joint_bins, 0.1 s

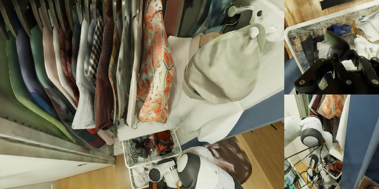R joints -48 52 13 -140 -137 152 113, 242 -124 -184, 0 -21 -98, 22 95 -21, 35. Camera 298 13 1036, 47 -10 -88, -20 -98 1

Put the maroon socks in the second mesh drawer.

124 134 129 132 124 128 130 0
